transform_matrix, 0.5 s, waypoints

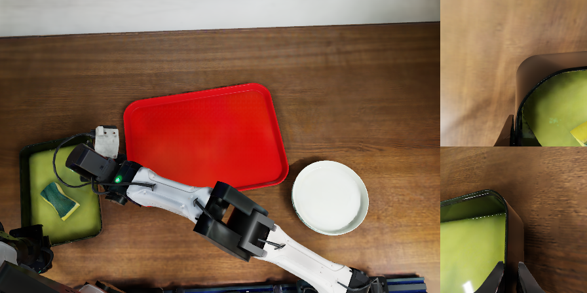R 352 324 37, 56 47 -68, 15 -87 -48, 10. L 135 421 35, 19 2 -98, 97 17 19, 3. Camera 27 26 909, 36 -2 -93, -5 -100 0
right matrix: 0.815 0.145 0.561 0.352 -0.170 -0.865 0.471 0.324 0.554 -0.480 -0.681 0.037; gripper: 0.010
left matrix: -0.174 0.967 0.186 0.135 0.985 0.174 0.017 0.421 -0.016 0.186 -0.982 0.035; gripper: 0.003

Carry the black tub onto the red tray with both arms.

right matrix: 0.796 0.148 0.587 0.358 -0.217 -0.835 0.506 0.331 0.565 -0.530 -0.632 0.106; gripper: 0.005
left matrix: -0.159 0.958 0.240 0.150 0.985 0.138 0.103 0.440 0.066 0.253 -0.965 0.094; gripper: 0.000
